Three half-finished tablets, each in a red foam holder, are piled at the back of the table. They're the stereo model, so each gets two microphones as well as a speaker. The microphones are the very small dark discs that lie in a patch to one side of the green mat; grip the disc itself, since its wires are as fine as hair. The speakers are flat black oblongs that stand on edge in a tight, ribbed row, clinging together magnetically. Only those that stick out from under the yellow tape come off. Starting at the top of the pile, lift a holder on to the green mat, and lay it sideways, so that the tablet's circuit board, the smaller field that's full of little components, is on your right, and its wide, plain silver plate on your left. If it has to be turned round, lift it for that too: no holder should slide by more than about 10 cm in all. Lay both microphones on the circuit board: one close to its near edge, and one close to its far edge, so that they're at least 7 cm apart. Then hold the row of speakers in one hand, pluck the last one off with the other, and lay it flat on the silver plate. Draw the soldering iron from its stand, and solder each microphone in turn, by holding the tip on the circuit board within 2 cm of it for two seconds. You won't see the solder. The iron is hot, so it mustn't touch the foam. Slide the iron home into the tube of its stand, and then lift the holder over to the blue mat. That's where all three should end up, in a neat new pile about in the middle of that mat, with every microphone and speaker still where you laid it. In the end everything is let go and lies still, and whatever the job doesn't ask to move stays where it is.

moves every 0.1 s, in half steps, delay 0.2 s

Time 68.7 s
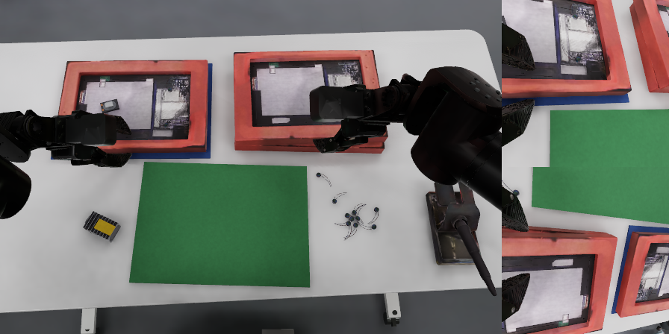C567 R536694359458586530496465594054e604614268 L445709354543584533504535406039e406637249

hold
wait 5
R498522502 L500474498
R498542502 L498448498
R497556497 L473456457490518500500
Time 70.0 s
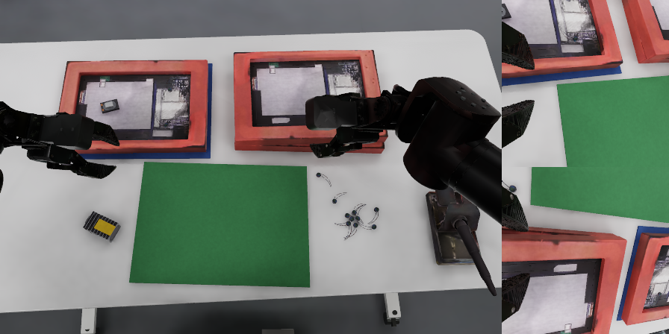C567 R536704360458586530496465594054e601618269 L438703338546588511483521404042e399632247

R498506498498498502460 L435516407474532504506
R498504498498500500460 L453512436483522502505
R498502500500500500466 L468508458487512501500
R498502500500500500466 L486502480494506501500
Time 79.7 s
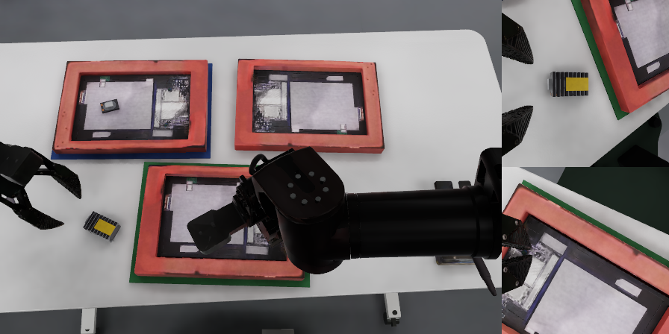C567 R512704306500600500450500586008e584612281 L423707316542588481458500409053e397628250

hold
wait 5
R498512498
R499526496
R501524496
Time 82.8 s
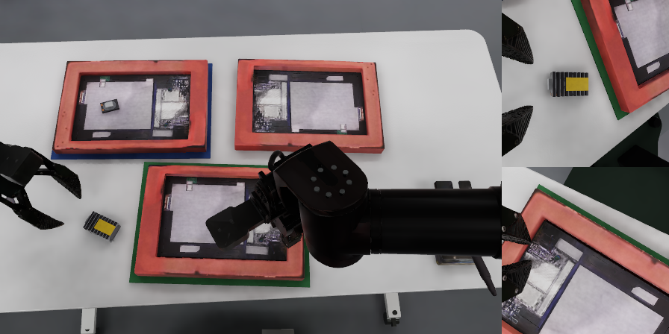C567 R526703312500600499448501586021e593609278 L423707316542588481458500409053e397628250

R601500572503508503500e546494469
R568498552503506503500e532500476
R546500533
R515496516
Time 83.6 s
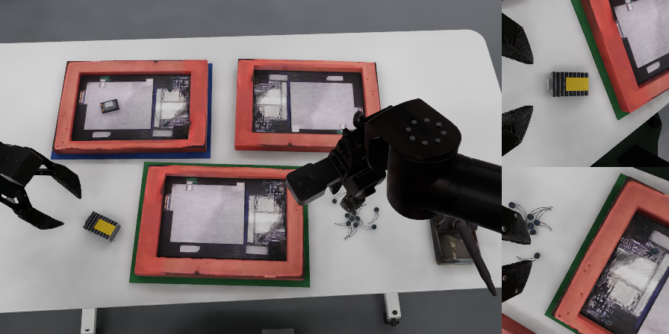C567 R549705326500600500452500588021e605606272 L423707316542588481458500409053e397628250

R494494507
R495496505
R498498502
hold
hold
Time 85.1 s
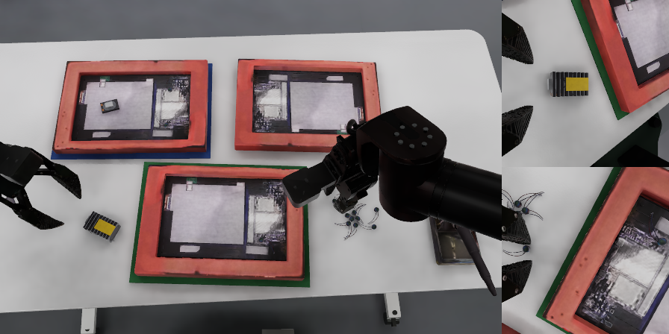C567 R547713328499600501452498588012e602610272 L423707316542588481458500409053e397628250

R505506495498500498493
R505506495498500498493
R505504495498500498493
R505504495
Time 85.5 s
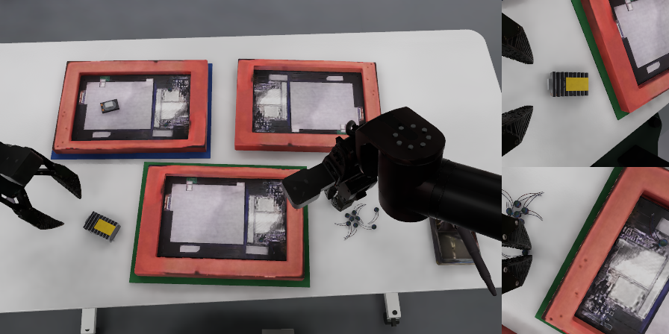C567 R547713328499600501452498588008e602610272 L423707316542588481458500409053e397628250

R503504497
R503504497
R503504497
R503504497
R503504497
R503504497
R503504497
R499482496
R495460497
R447452500502498502493
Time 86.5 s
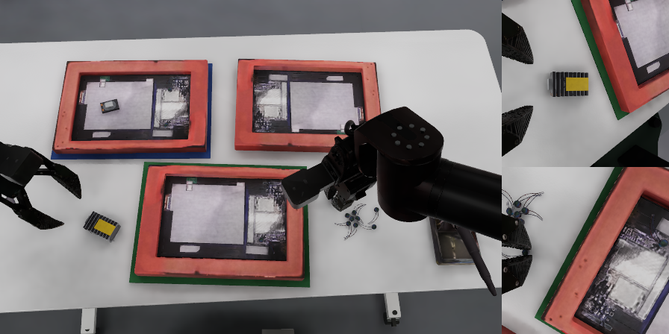C567 R547713327500600500452500588008e601610273 L423707316542588481458500409053e397628250

R400454506
R362456502502494502493
R356454504502494502493
R374476506503494503493e418522529
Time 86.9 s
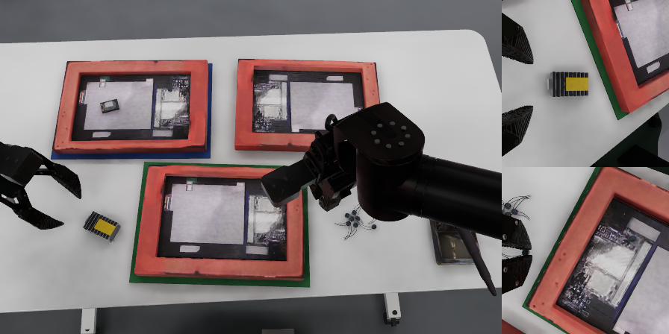C567 R533706325501600499451501587008e595610277 L423707316542588481458500409053e397628250

R394496507503496505493e424528518
R436520500
R467526503
R488520506
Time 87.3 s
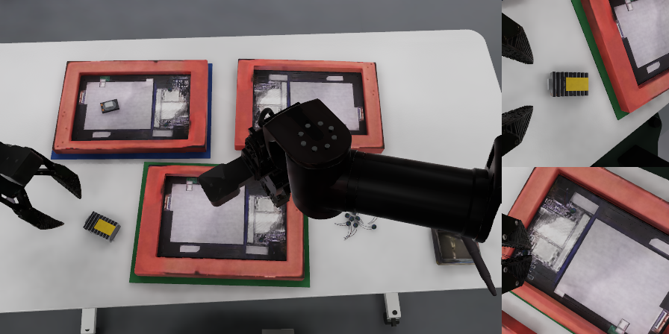C567 R514706326500600501449500586008e581613282 L423707316542588481458500409053e397628250

R493510503
R495506503
R495504503
R495502503500500500515
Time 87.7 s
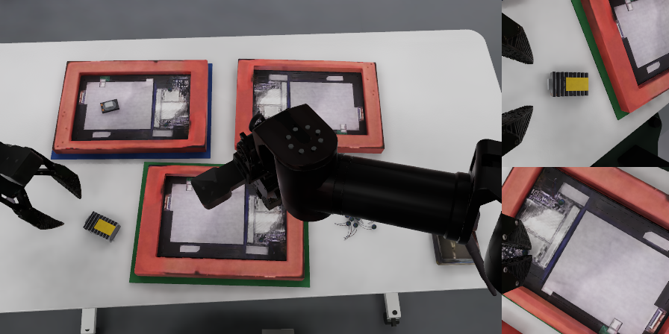C567 R513709326500600500449500586008e579615282 L423707316542588481458500409053e397628250

R495498503500500500515
R495498503502500500513
R498498502502500500506
hold
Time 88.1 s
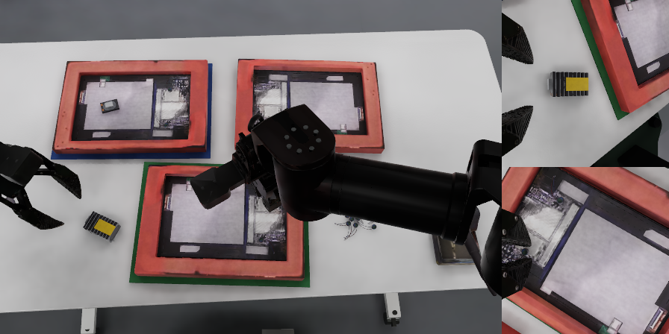C567 R513709326500600501449499586021e578615282 L423707316542588481458500409053e397628250

hold
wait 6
R498476500
R498454500500502502500
R452456493500516518505
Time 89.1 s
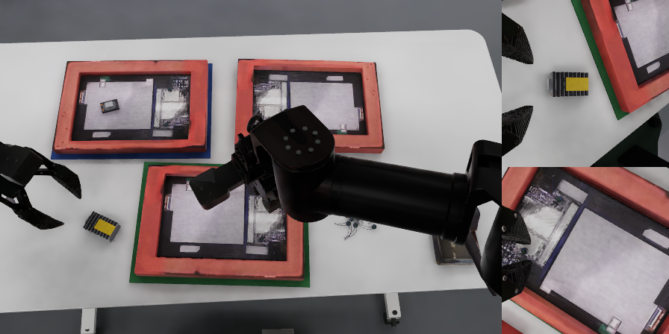C567 R513707325500600500449500586022e579616281 L423707316542588481458500409053e397628250

R411468486498532534505
R382484469496538544510
R373490463496540546508
R370492458495540548511
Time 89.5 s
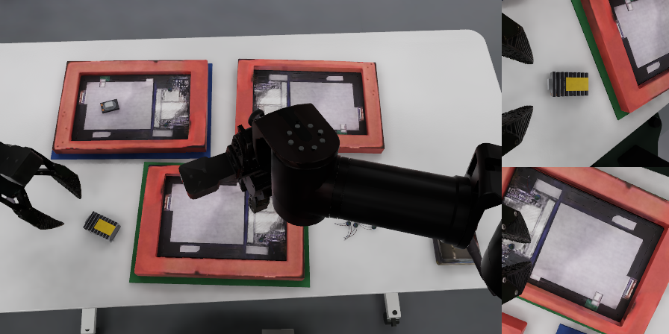C567 R500702324482598503467491594027e578620279 L423707316542588481458500409053e397628250

R370490458495540548508
R372492459493542548511
R372494459493542548508e439604404
R372500457491542549510e433598389
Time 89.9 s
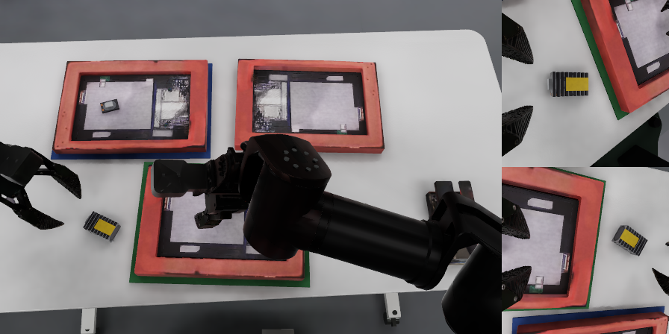C567 R475700318454588512500486599038e571637267 L423707316542588481458500409053e397628250

R375506455491542549507
R392510461492538543509
R407516465492532535506
R438516476492524525506
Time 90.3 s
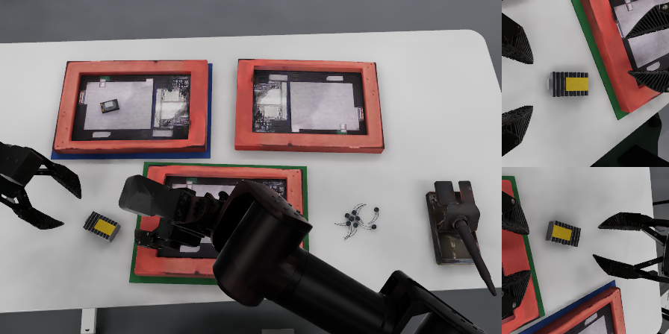C567 R451700311434570527531493595049e560652248 L423707316542588481458500409053e397628250

R457512482494516517500e484510470
R482506496498508510500e503502497
R496504499
hold
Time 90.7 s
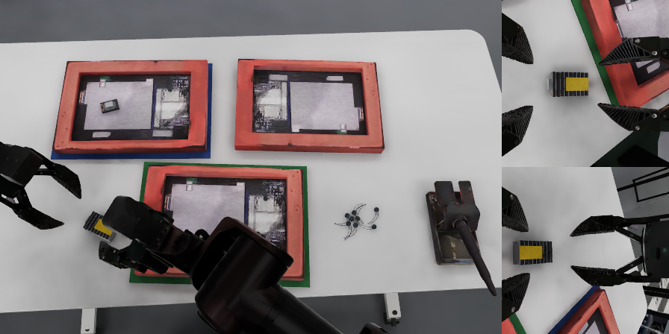C567 R442703308429561534543500590054e554657237 L423707316542588481458500409053e397628250

hold
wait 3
R488516506
R477534511
R471542512 L512510494
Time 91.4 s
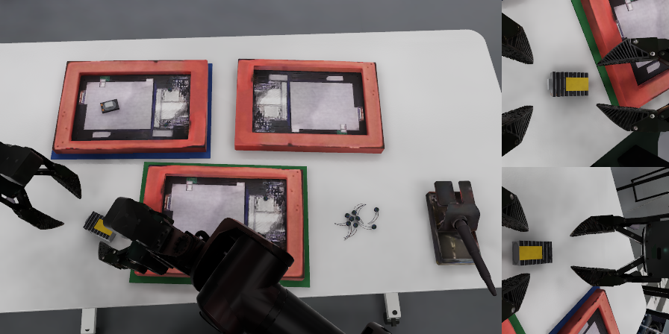C567 R441704309428561534543500590054e554656239 L423707316542588481458500409053e397628249

R471538512 L523518491500498500500
R481524512 L526522485
R492514508 L524520485
R495504505500498498460 L514514491e491494494
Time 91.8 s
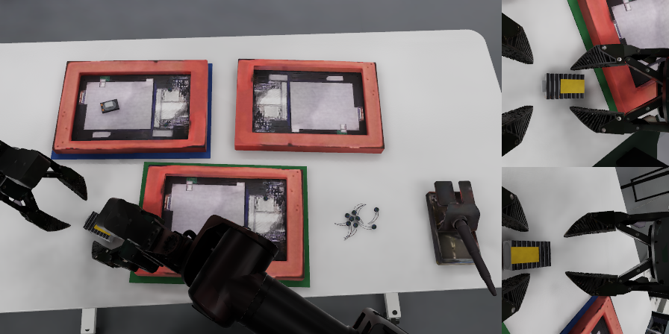C567 R436711310428561533543501590054e552654244 L427710315543588481459501409053e397629248

R498500502500498500460e507490522 L508510494e490492498
R499498504502500500460 L497504495
R505502505502500498465
R502500500500500498465
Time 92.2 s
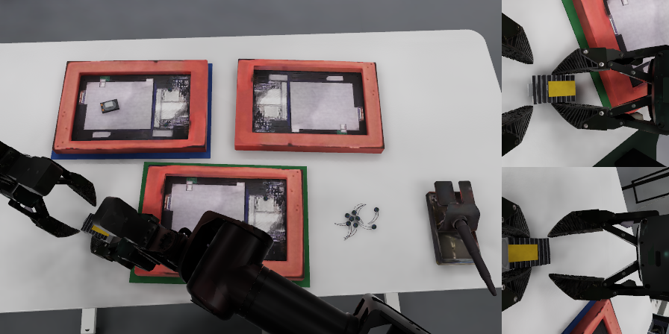C567 R435712311428561533542501591036e552652247 L429712314543588481459500409053e396629247

R502500500500500500465
hold
hold
L498500498500496500500
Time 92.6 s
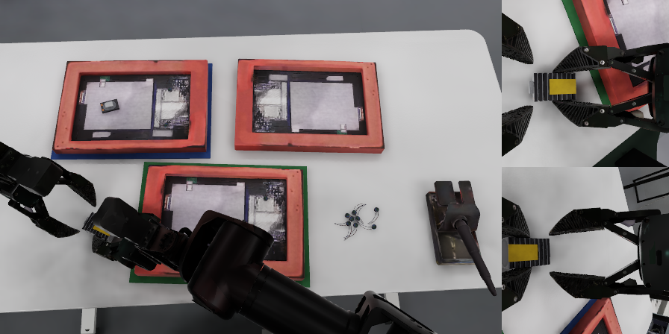C567 R436712311428561533542500591036e552652248 L429712314543588481459500409053e396628247

L499502496
L499502496500498498460
L500500500500498498460
L500498502500498500460
